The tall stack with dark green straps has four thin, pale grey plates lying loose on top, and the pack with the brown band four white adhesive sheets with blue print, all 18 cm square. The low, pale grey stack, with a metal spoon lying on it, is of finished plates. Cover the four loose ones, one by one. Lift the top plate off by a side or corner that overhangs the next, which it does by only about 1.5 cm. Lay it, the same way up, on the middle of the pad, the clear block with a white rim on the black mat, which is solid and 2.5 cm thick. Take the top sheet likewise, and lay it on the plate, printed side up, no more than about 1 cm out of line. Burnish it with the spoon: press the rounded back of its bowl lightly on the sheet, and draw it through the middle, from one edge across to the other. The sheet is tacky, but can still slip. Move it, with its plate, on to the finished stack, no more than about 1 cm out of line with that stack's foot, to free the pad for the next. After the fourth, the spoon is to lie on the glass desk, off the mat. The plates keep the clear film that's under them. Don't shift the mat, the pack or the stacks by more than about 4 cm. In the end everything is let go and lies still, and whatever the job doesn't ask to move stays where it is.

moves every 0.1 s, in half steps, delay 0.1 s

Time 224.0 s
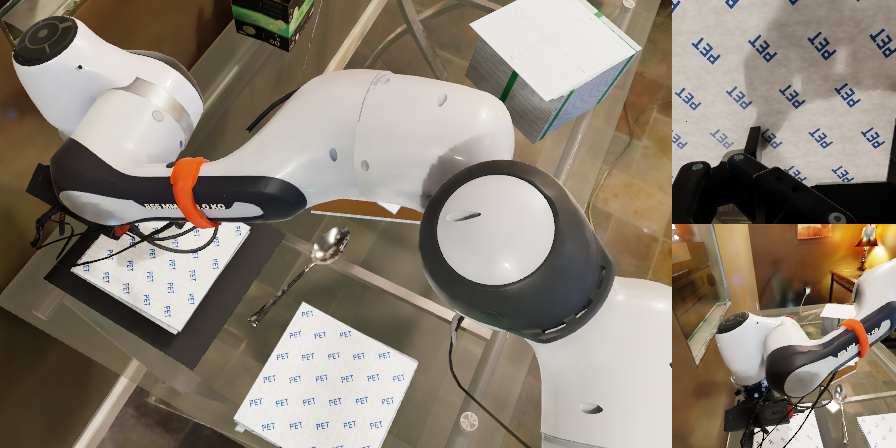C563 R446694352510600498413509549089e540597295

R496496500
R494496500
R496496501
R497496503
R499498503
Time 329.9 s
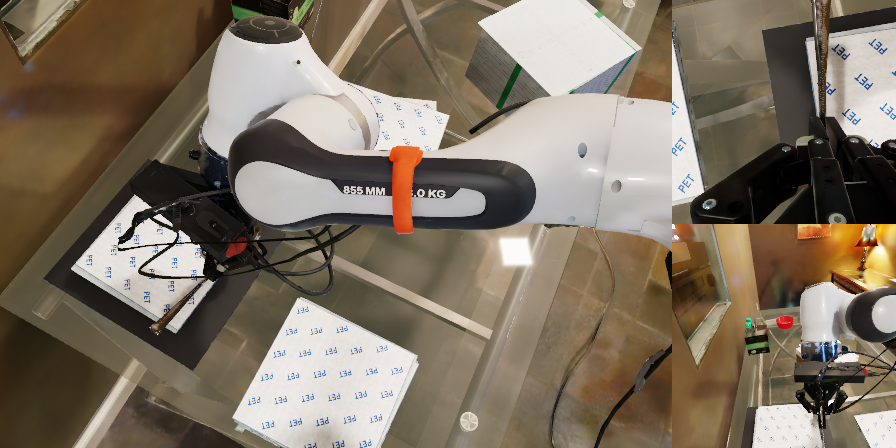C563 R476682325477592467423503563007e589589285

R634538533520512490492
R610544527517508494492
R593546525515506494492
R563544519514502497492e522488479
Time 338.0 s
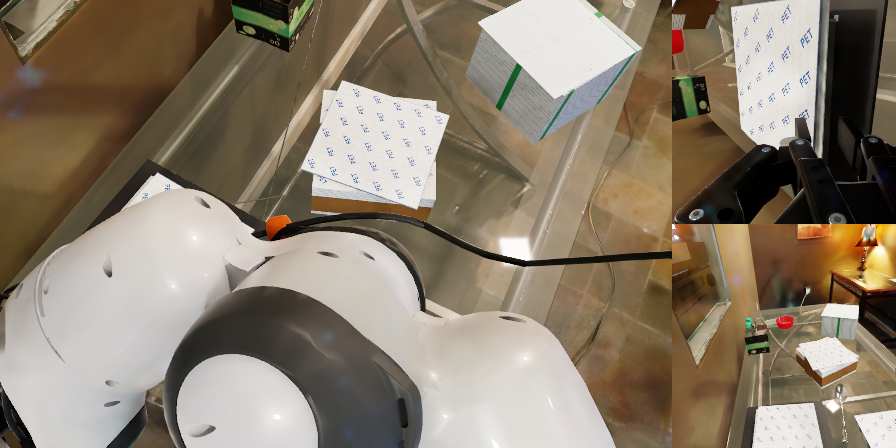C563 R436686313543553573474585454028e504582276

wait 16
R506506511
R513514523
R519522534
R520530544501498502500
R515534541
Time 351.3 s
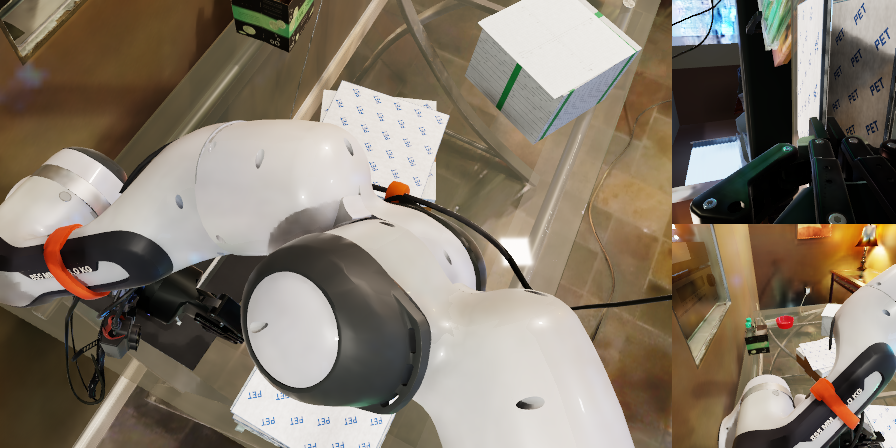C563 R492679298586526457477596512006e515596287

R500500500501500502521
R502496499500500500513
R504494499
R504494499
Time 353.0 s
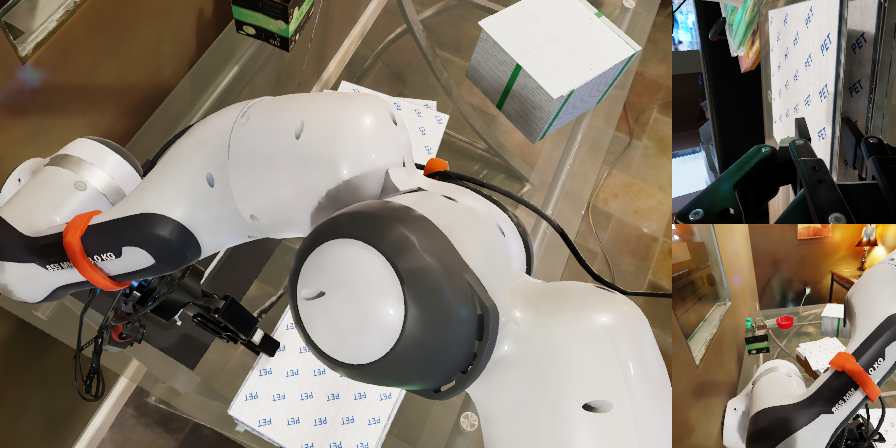C563 R491682298578547458458588521028e525586288

R511510500520494531500
R509508501516492520500
R505506502511492513500
R500506506509492507540
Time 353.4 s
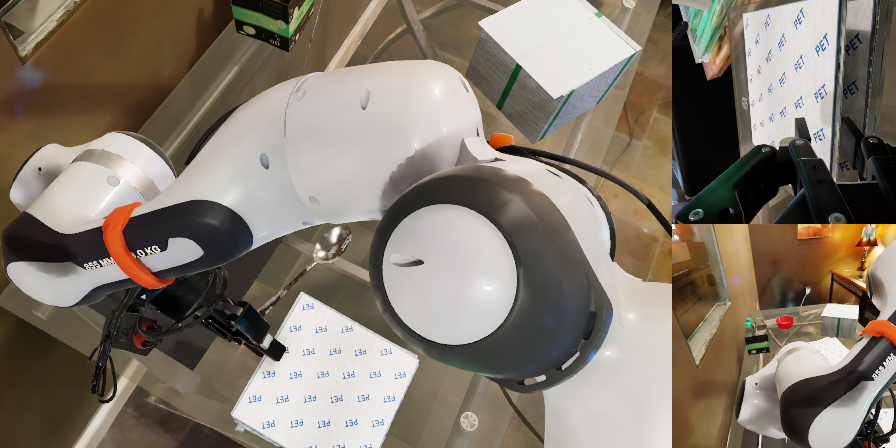C563 R493682297571558460449582526028e533578288

R495506508508494504540
R493506511506494504540
R492506514506494504532
R493504511505496502524
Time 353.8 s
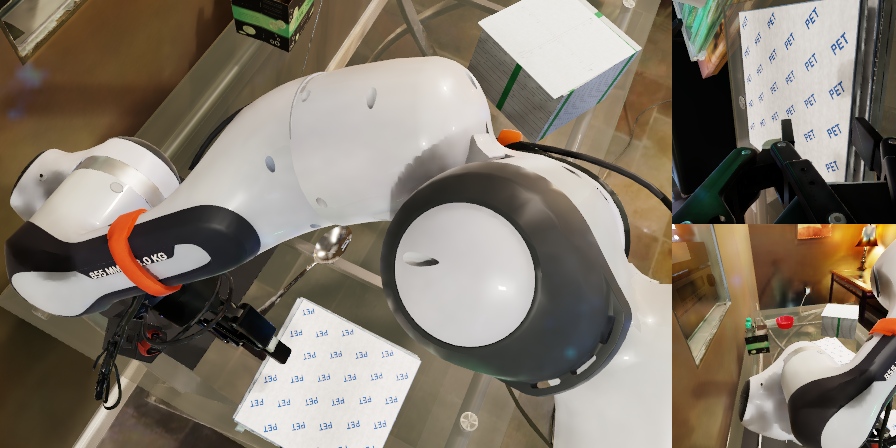C563 R493683297571559462448581527052e534576288

R496502508503498501515
R500500504501498502506
hold
hold
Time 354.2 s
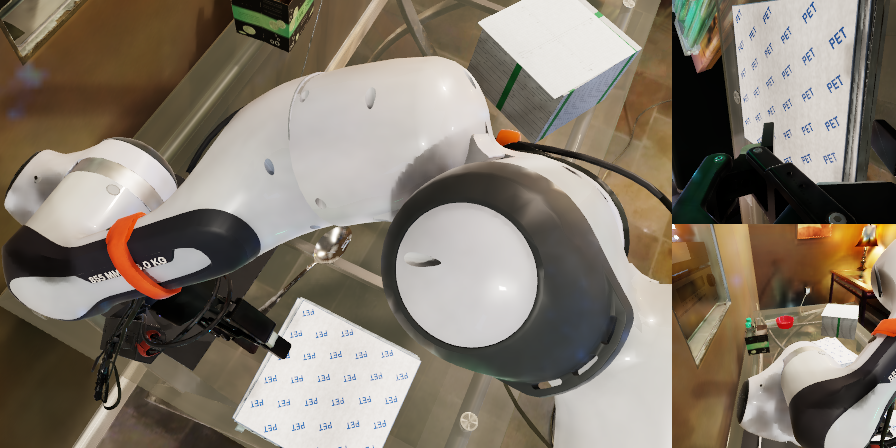C563 R492683298571560464446580528071e534576288

hold
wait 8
R499488503
R500476504
R511460517
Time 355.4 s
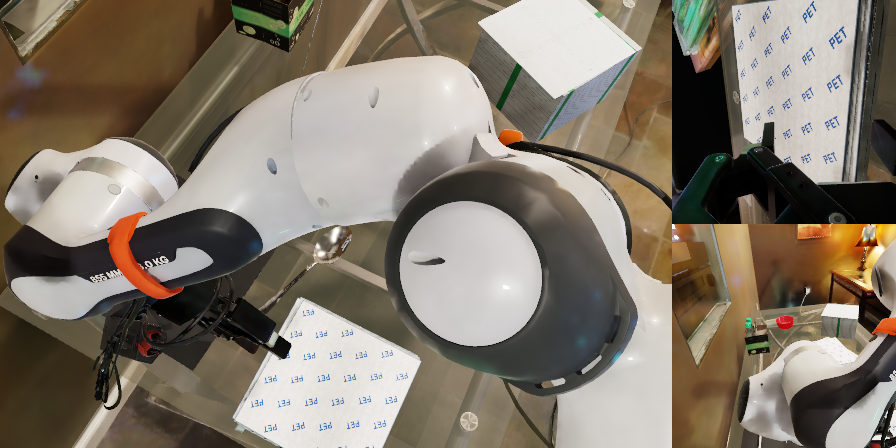C563 R492683298571561464446580528071e535576288

R521448528499498498500
R549442558498492494487
R570442585497486492487
R585448609498478490460
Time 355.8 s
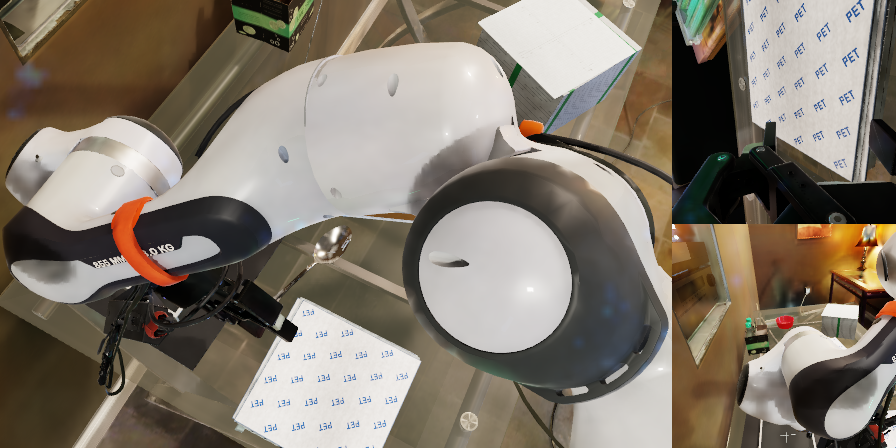C563 R495677304572561467445579527064e537573287

R592456622498474488470
R595462625497468486469
R595466625496466484478
R592468622496462482487
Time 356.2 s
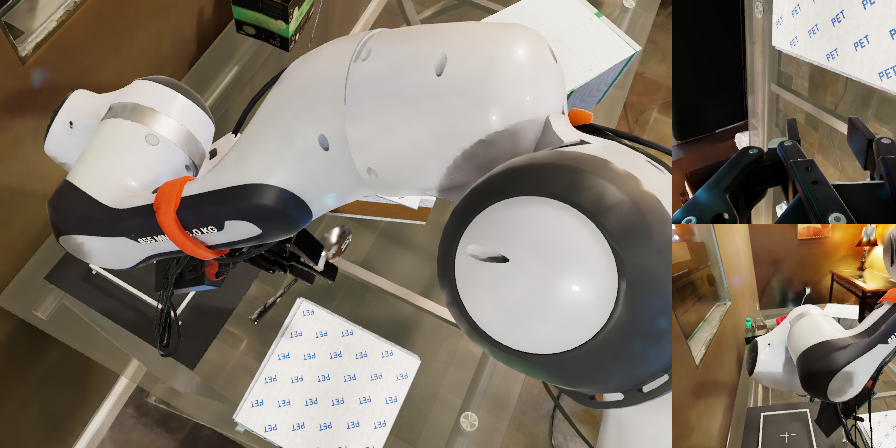C563 R509672322578559479444581520036e541570286

R591468620497460482500
R591468618497458482500
R592470615497456482500
R592476615498454484500
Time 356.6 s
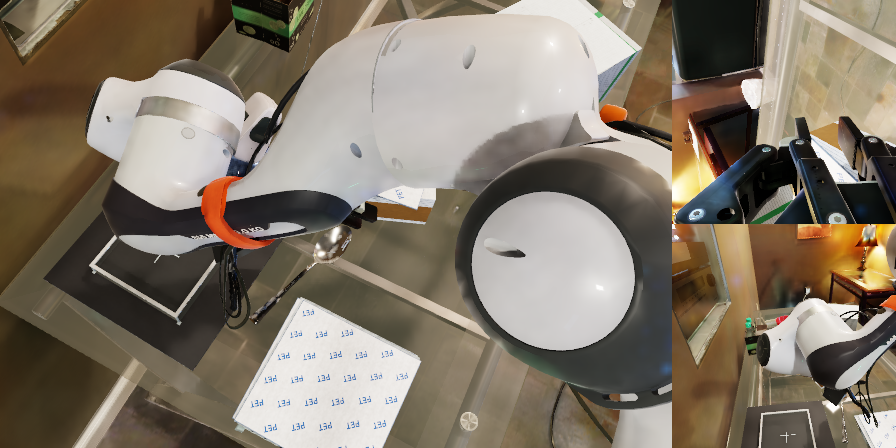C563 R525667344586552499449586506028e545568285

R594478615500454483500
R596480614500454483500
R596480614498454484500
R596482614498454484500
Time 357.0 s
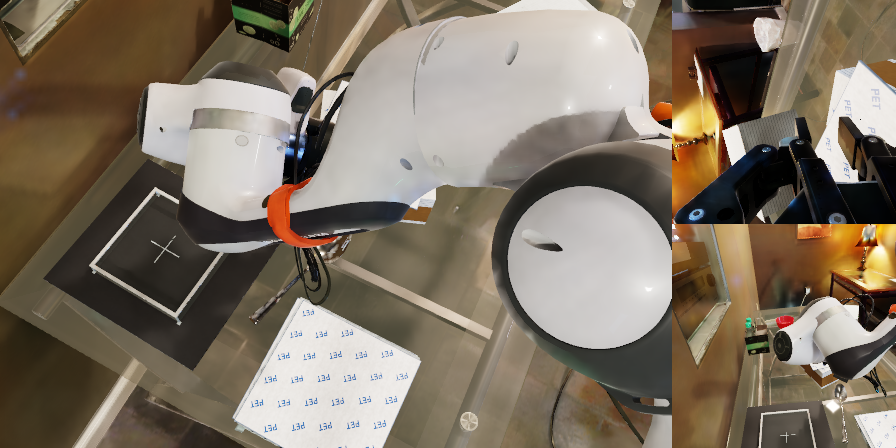C563 R537665361587546517454589497028e550565284

R596482614499454485500
R596484616499458485500
R597486618500460487500
R592488615500466489500
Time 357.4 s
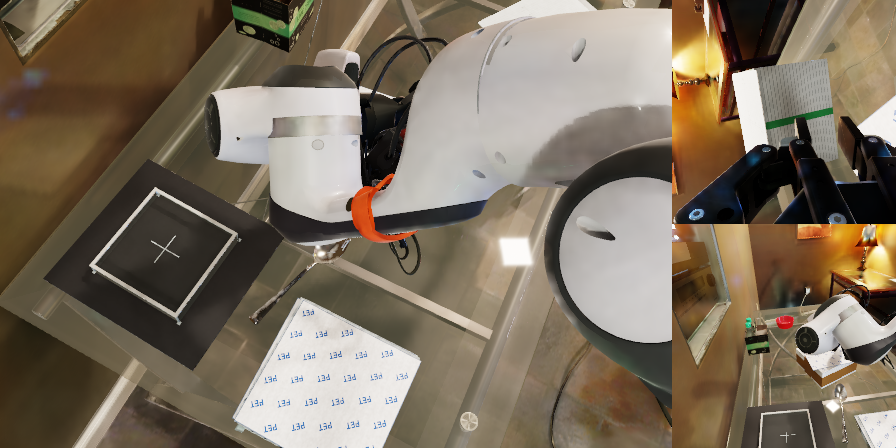C563 R554663382583539540464592486028e558563282

R589492612500470489500
R578496601499478492500
R570498596500484494500
R554504582501492497500
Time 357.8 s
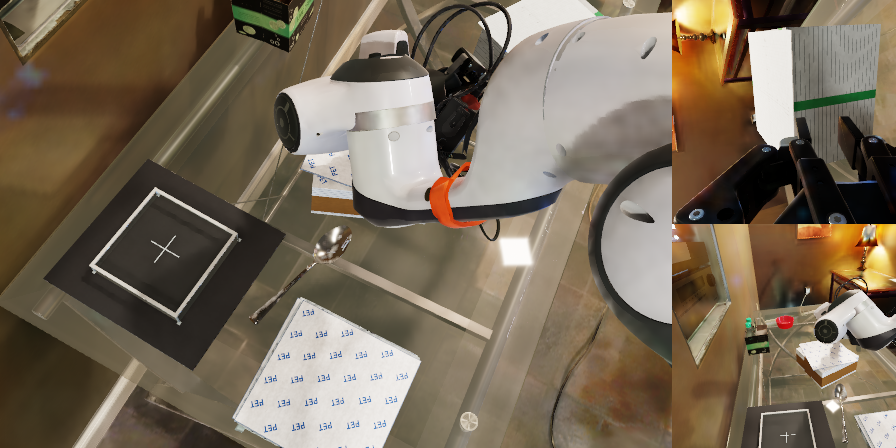C563 R567661395579535550470594481028e563563281

R544512573
R530520557
R521526545
R511526534
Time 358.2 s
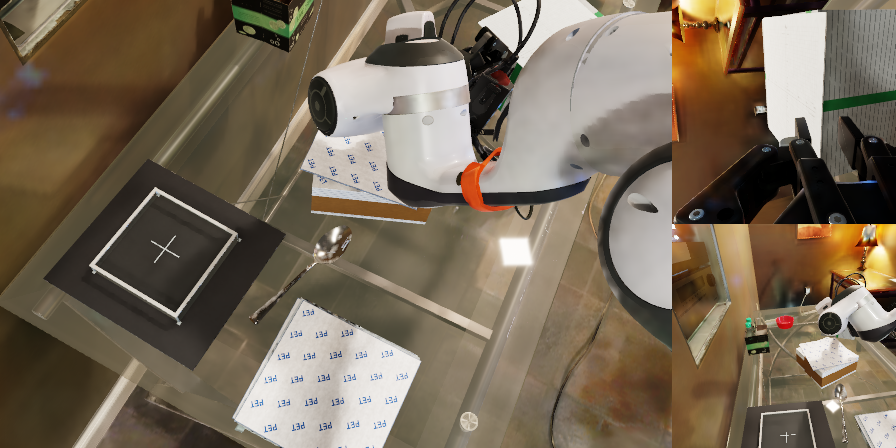C563 R574660403578534553472594481028e566565282

R505522526
R502518523
R501516521
R501516519
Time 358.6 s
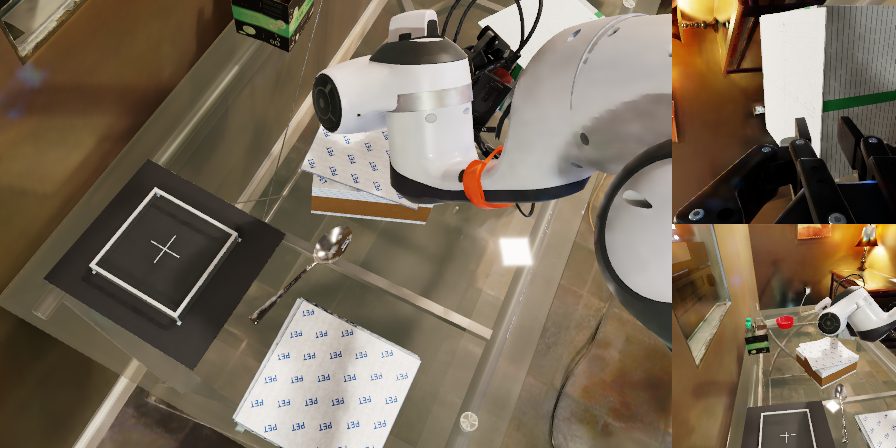C563 R575661404578535552472594480028e566566283

R501516519
R500516517
R499512513
R496506508
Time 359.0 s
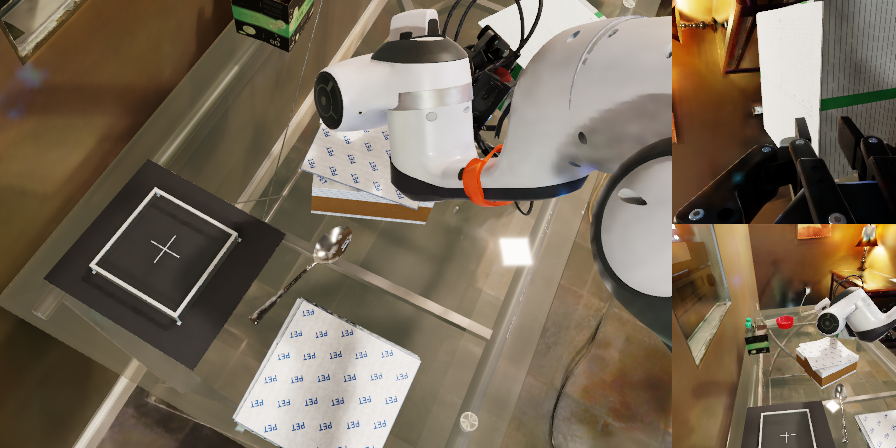C563 R576663406578535552471594481028e566568284

R497500503
R498496501
R499494498
R500494496
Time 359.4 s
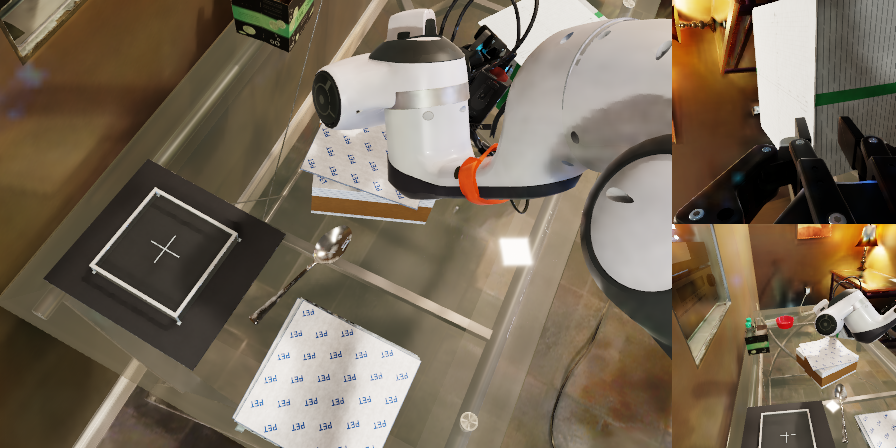C563 R575664407578535552471594481028e566569285

R502496495
R502496495
R502496495
R502496495
R502496495
R500496496
R500496496
R500496496
R500496496
R500496496
R500496496
R500498496
R500498496
R500500496
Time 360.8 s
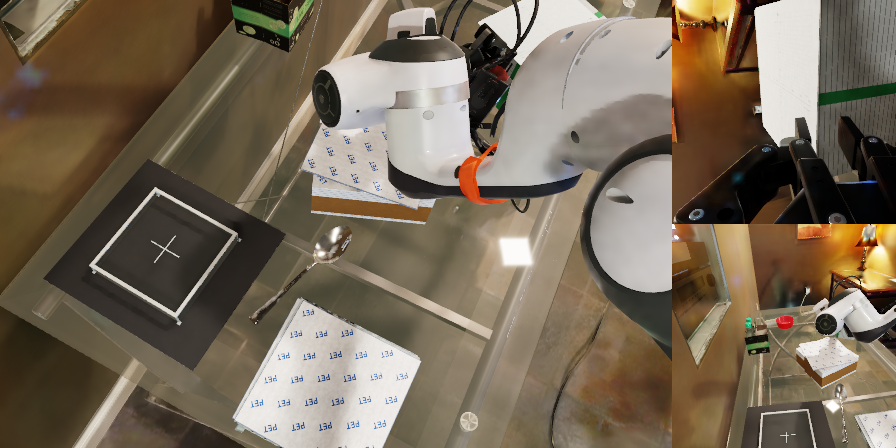C563 R575663407578535552471594481028e566569285

R501500497
hold
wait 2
R513506506
R524510512
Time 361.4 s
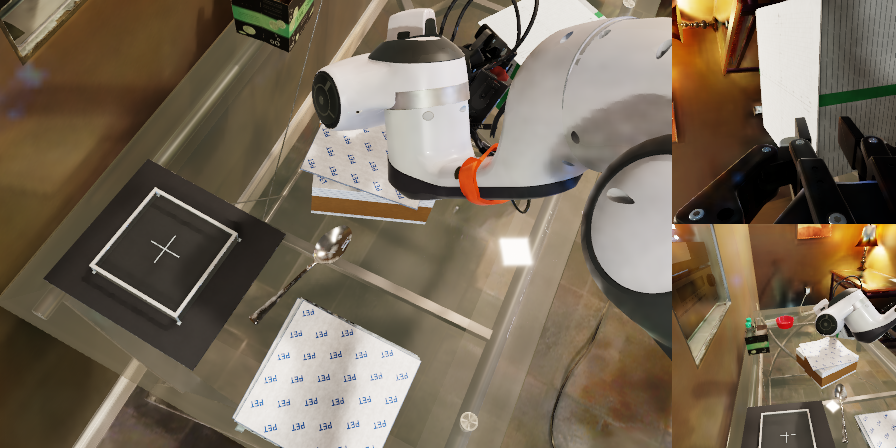C563 R575663406578534552471594481028e566569285

R536516521
R541520530
R535522536
R528526541500496504500
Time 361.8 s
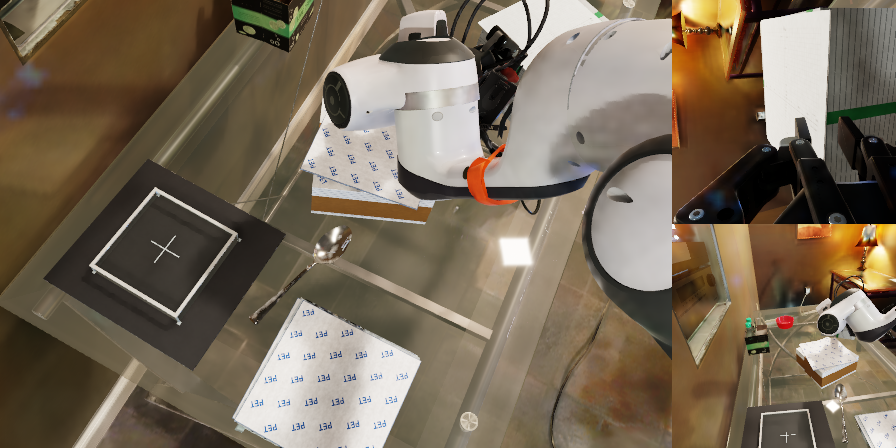C563 R581663406580533551473594481028e566569285

R516526539500494504500
R509526535500494504500
R503526531500494504500
R498524529500494504500
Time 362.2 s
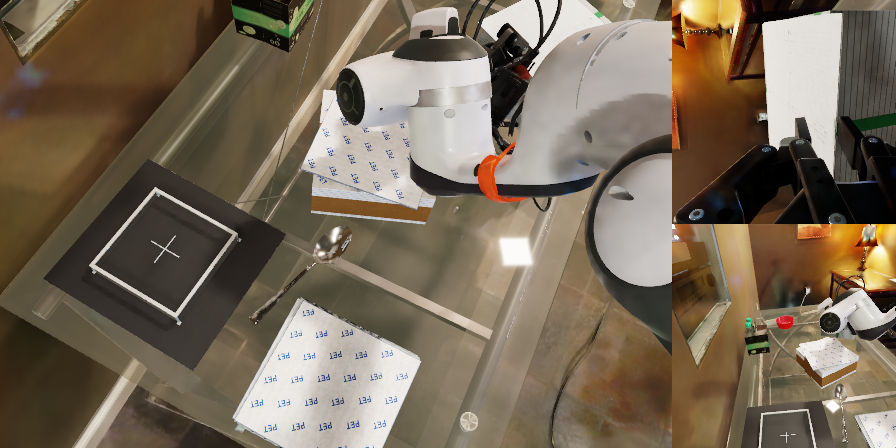C563 R584664408580533551473594482028e567570285

R497522527500494504500
R497520527499496503500
R497520527
R499520522
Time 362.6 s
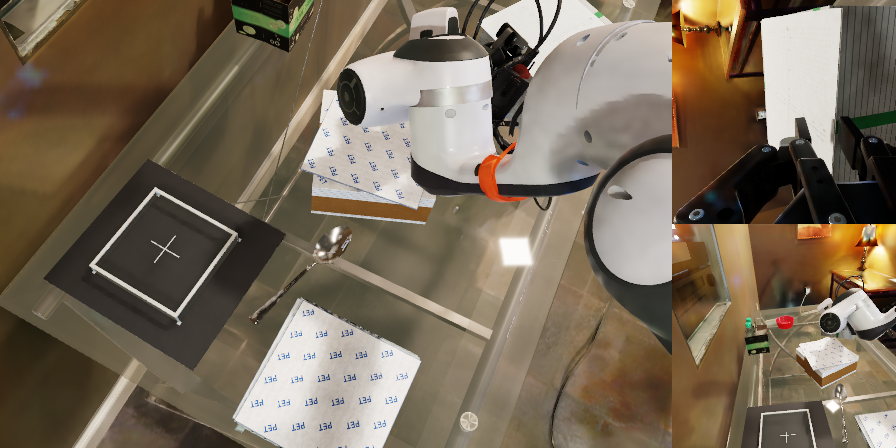C563 R584664409579533552473594481028e568571286

R499516515499498503484
R499510509499498503484
R497502503501500502486
R497496499
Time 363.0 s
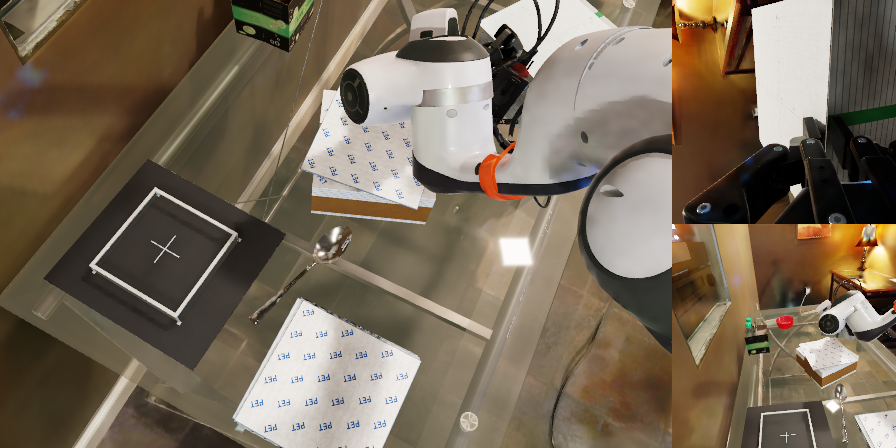C563 R584667412578534552472594481014e568574287

R496502495
R498500494
R500500494
R500500494
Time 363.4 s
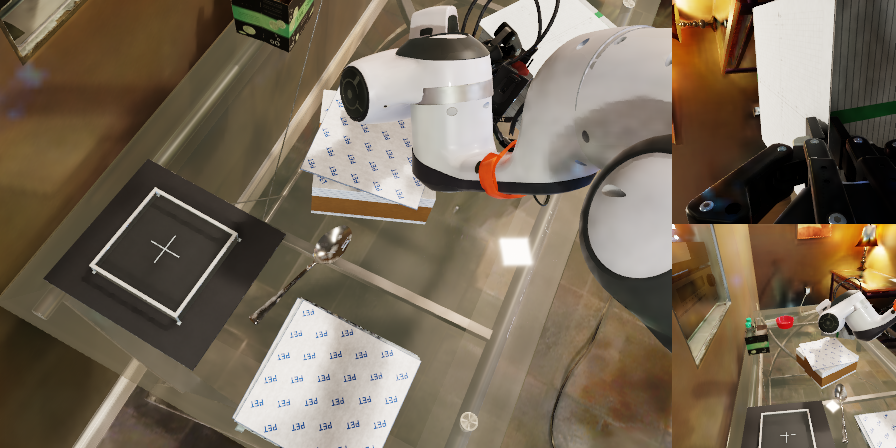C563 R584667412578534553472594481012e568574287

R500500494
R500500494
R500500494
R500498494500500500488
R500496496500500500488
R500494494500500500489
R500494494498500501490
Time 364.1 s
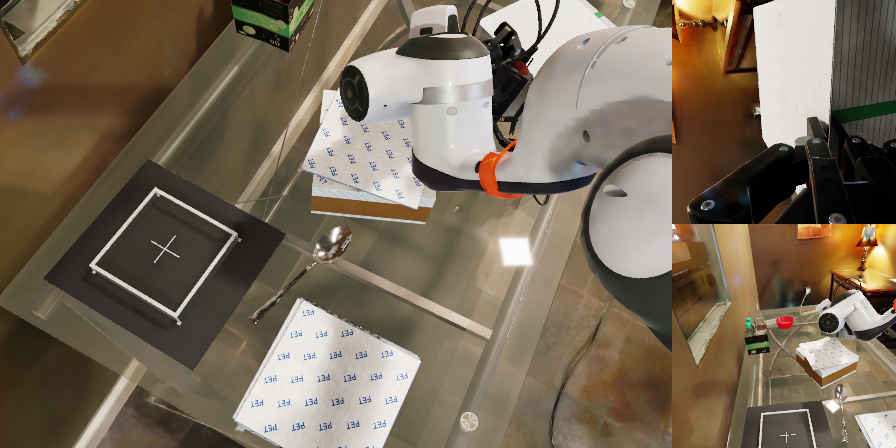C563 R584666412578534553471594481010e568574287

R502482495499500498490
R502470495501500497490
R503460497502500495490
R505450496504500492490
R507446495504500492490
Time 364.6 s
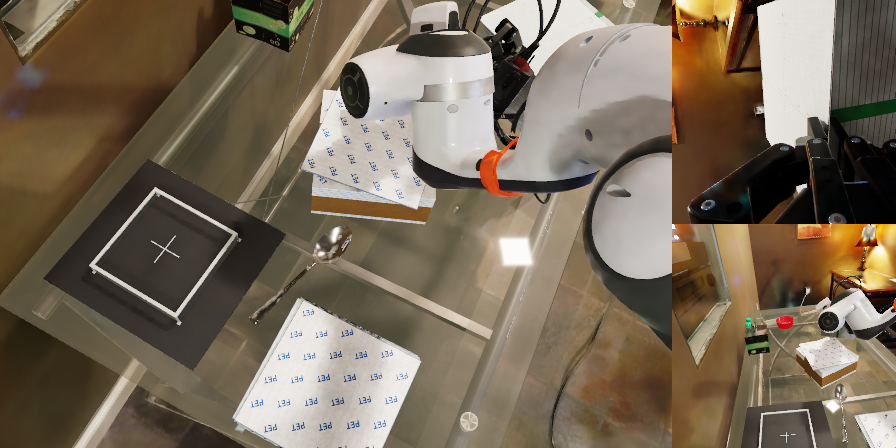C563 R584664413578533553472594482008e568573286

R509444495504500492491
R511444494505500490492
R511446496505500490493
R511446494504500492494
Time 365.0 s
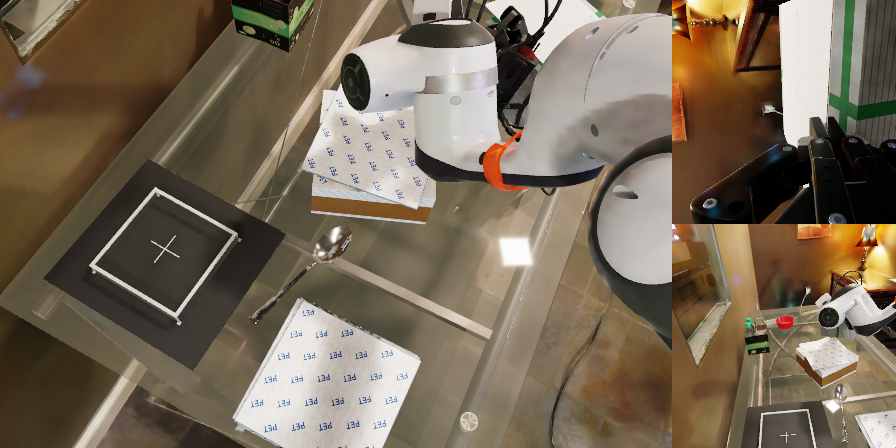C563 R584658414579531554474595483005e568570285

R508446493502500493494
R505446492
R503448490
R503458490
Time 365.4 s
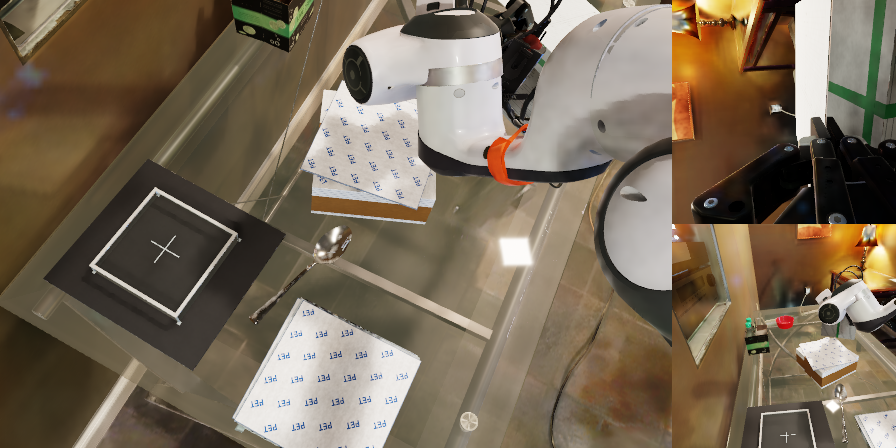C563 R585653414579529554476596484005e568569284

R505466490
R504476488
R504480488
R505482490
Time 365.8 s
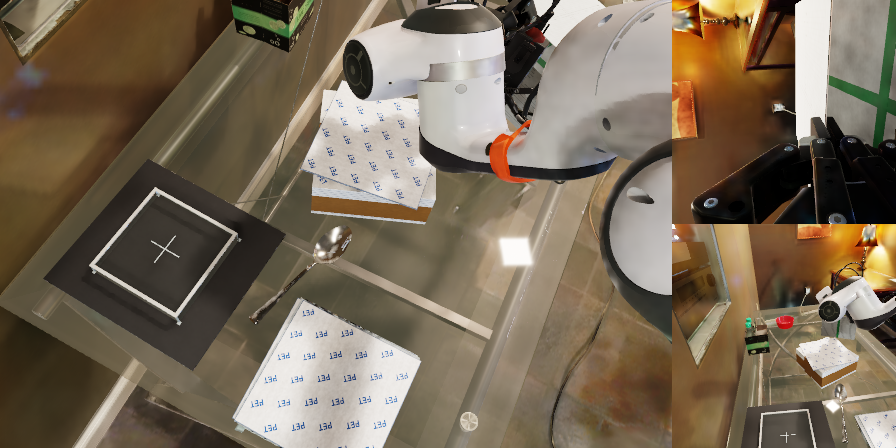C563 R585651414579528554477596484005e568567283

R503480490
R504480492
R502486493
R502492495
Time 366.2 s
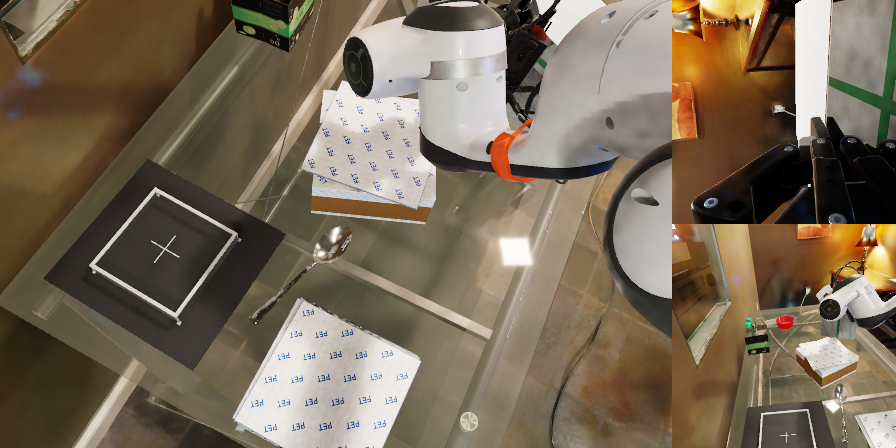C563 R585649413579528554477596484005e568566283

hold
hold
R503504501
hold
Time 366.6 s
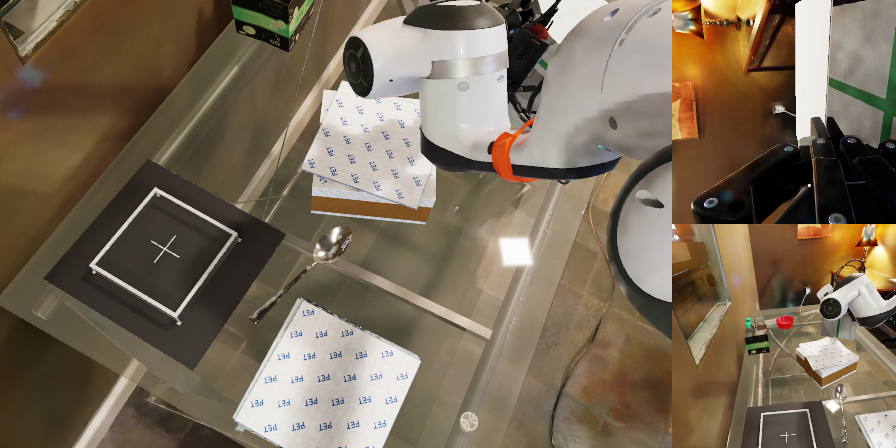C563 R585648412580528554477596484005e567565282

hold
R500500504
R497500503
R497500503
R497500503
R497500503
R497500503
R497500503
hold
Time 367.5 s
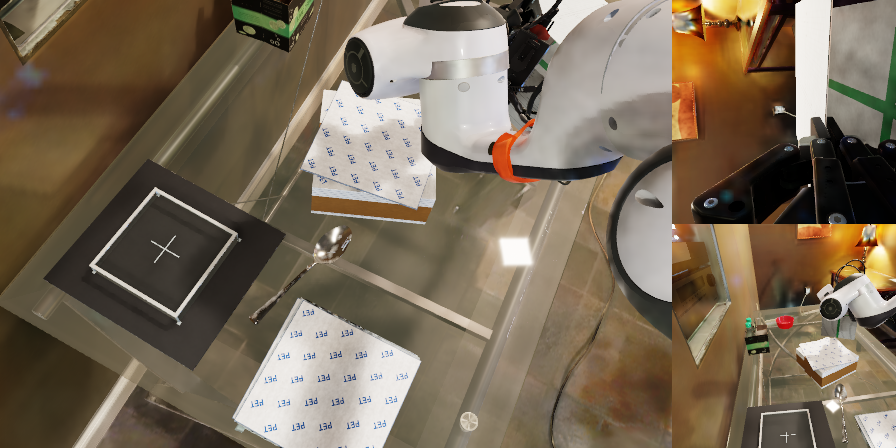C563 R585648412580528554477596484004e567565282

hold
hold
R503500503
hold
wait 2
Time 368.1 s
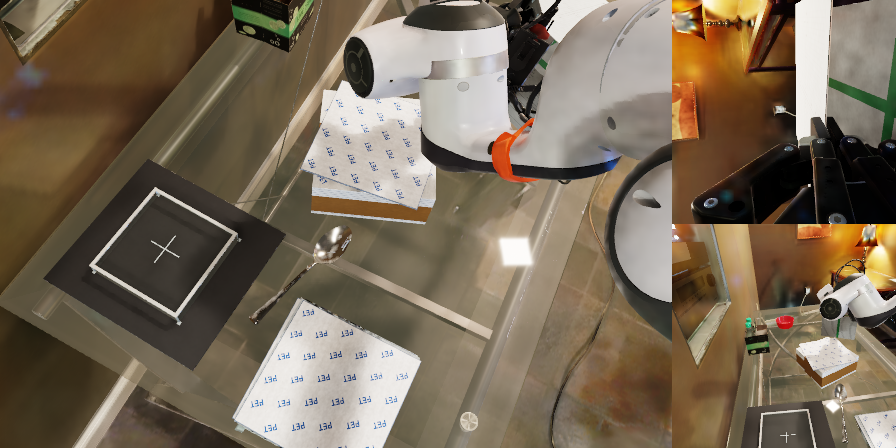C563 R586648412580528554477596484004e567565282

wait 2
R490496497
R482490492
R449486472
R421480453501498502495
R384478430501496502495
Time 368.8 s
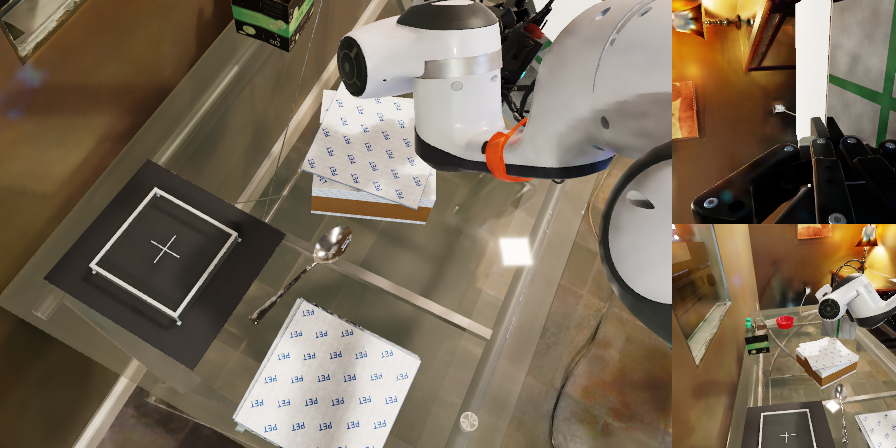C563 R580648412579528554477596484004e565564282

R364476410500492500495
R357476397501490497495
R357478391501488497495
R363482389501488497495
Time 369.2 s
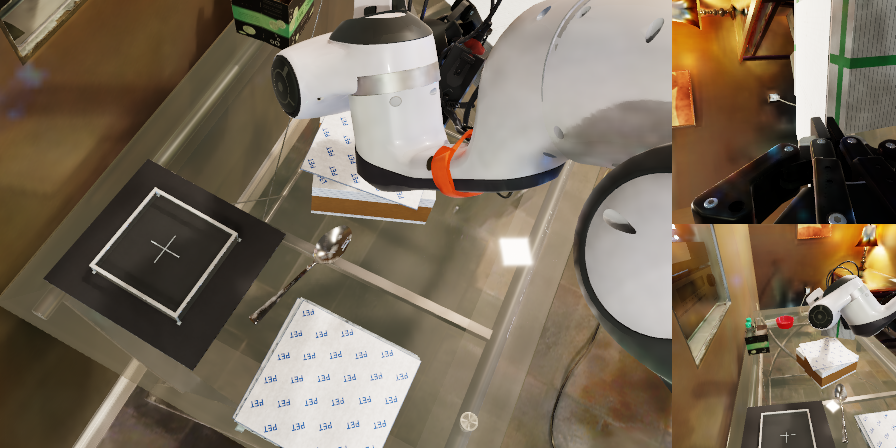C563 R560647403577529557476596483004e559560280

R367484389501486497495
R369486393501486497495
R369486395501484497495
R370488397502484499495
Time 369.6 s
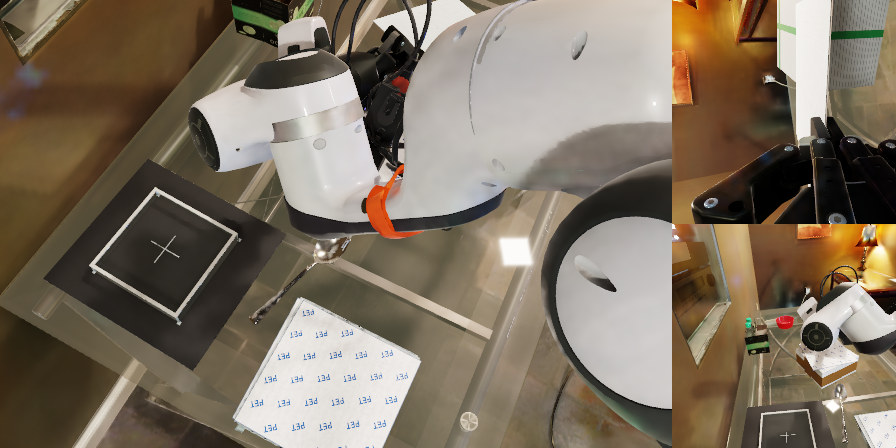C563 R537647390573530562478595481004e551555276

R370488397502482499495
R371490399502482499495
R371492399502482499495
R371496401502482499495
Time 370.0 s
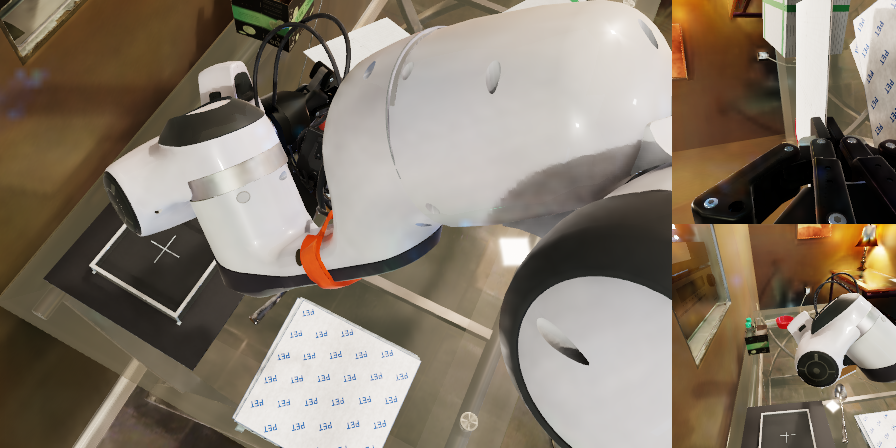C563 R511648374565531569479595478004e543552273

R371500401502482499495
R372506402502482499495
R372514402502484499495
R372526402502484499495
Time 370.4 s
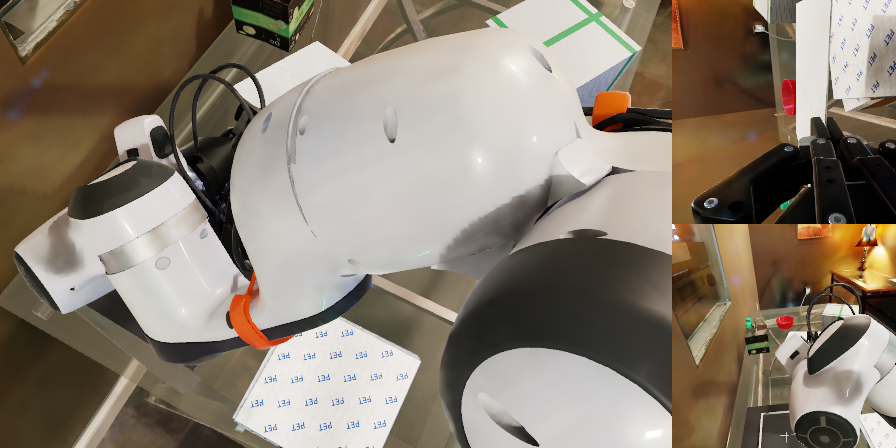C563 R490649360558530576482595476004e535553271

R372538402500486500495
R375550404500488500495
R375556405499488503495
R379566409499490503495
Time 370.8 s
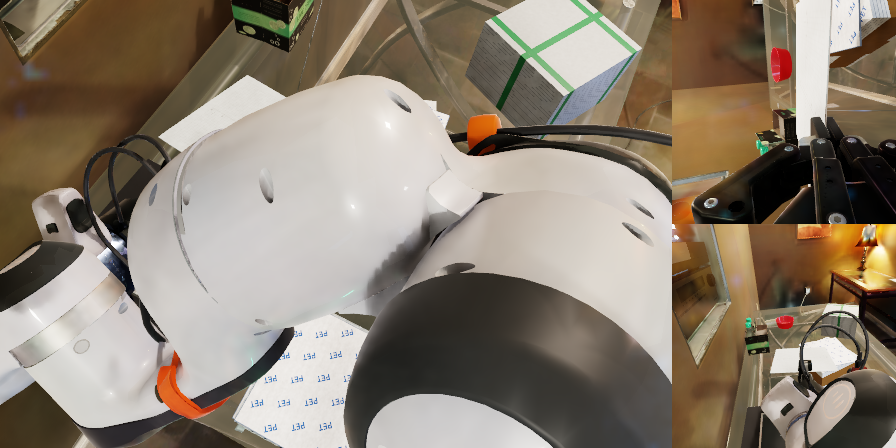C563 R472653347551529581485596476004e526556271

R379572410499492503495
R388578418
R395584424499496503495
R413586438
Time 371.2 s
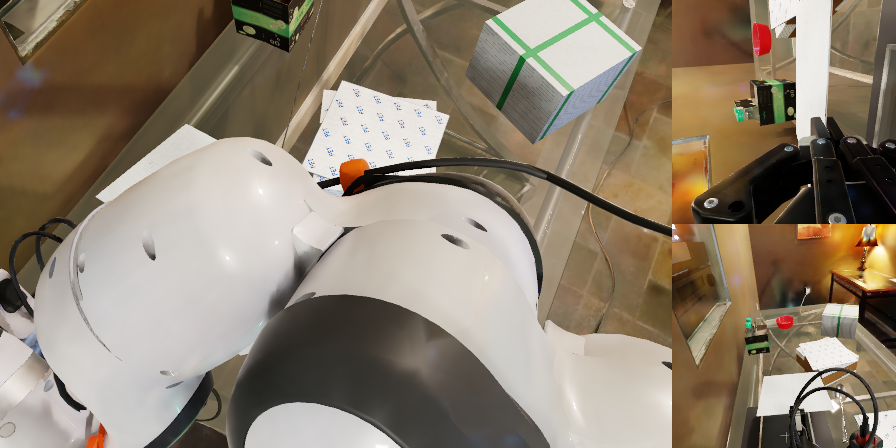C563 R454663331546530584486595474004e513566272

R426584451
R446574471
R458566486
R473548497
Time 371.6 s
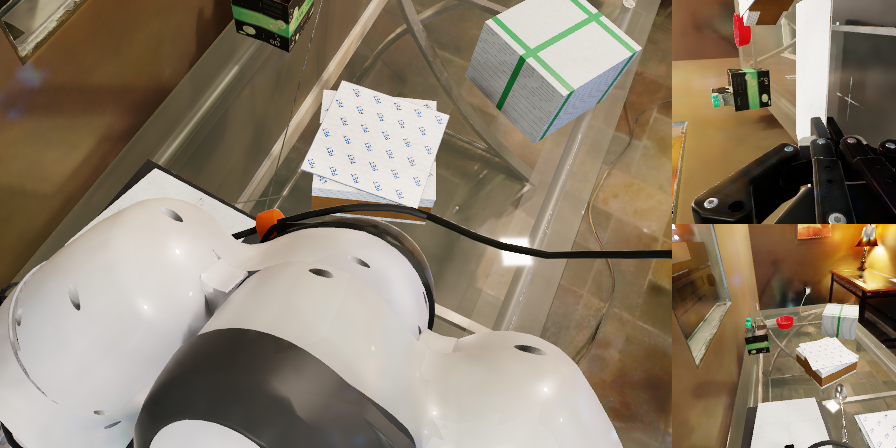C563 R444676322545531584486595473004e503577271

R482534504
R490516508
R493504509
R492502507
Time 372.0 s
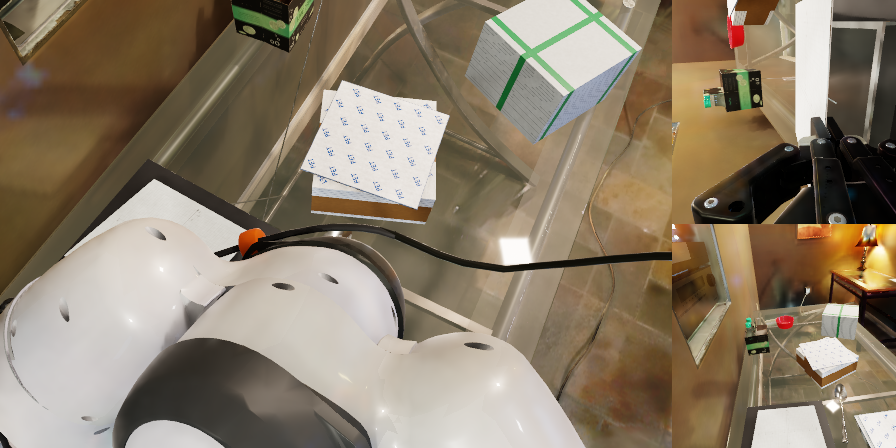C563 R442681321546530583486595473004e499582272

R493500505
R493500505
R493500505
R496500501
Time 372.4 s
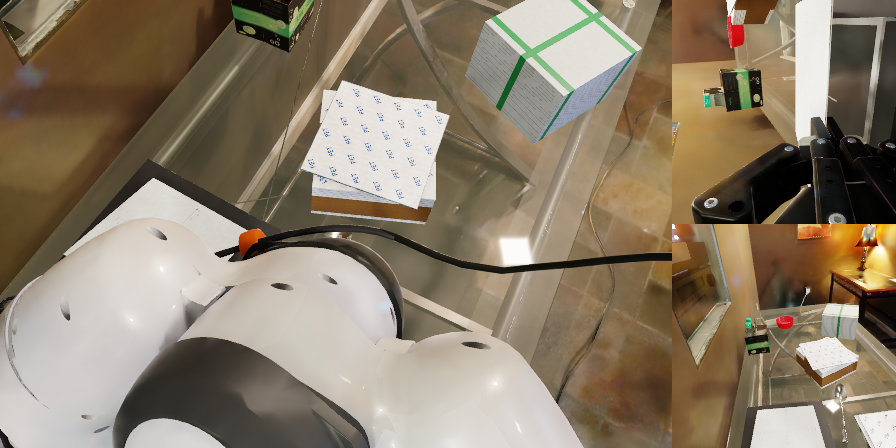C563 R441681322546530584485595474004e499583272

hold
hold
hold
hold
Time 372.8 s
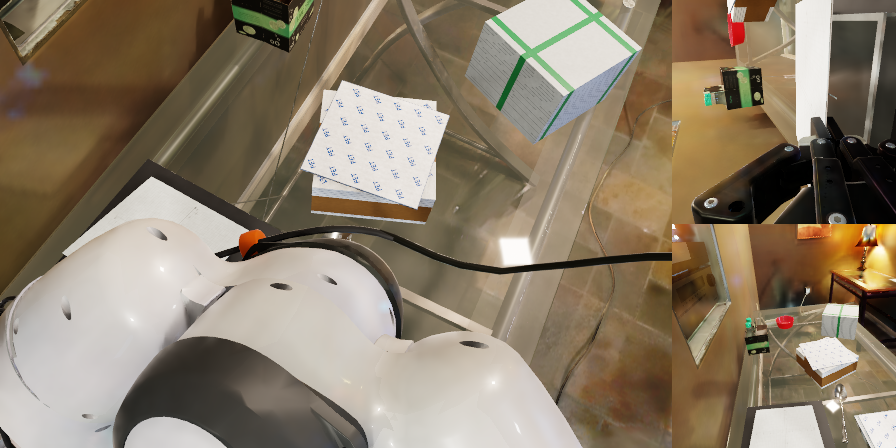C563 R441682322545530584485595474004e499583272

R499500498500500500540
R500500500500500500540
R502500499500500500540
R503500501500500500540
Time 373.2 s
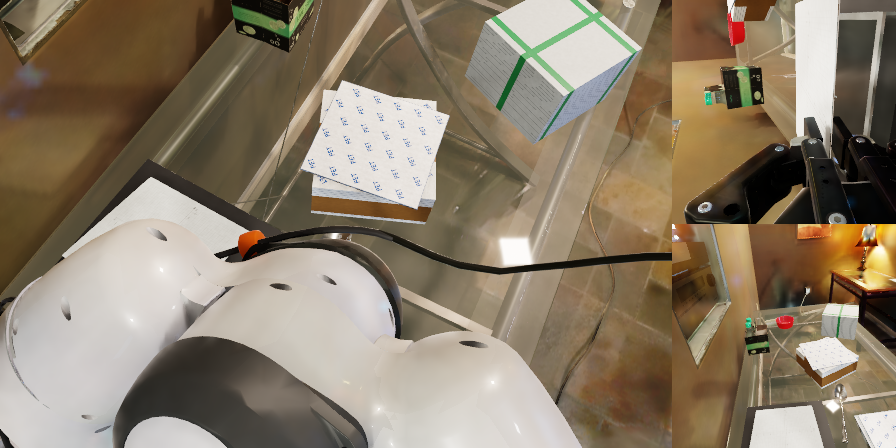C563 R441681322545530584485595474019e499583272

R503500501500500500540
R503500501500500500540
R503500501500500500540
R503500501500500500536
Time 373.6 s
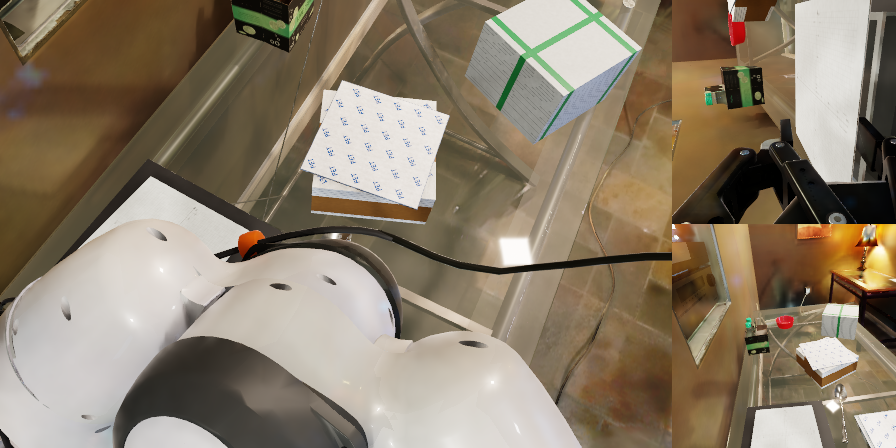C563 R441681322545530584485595474054e499583272

R501500502500500500527
R500500500500500500519
R500500500500500500510
hold
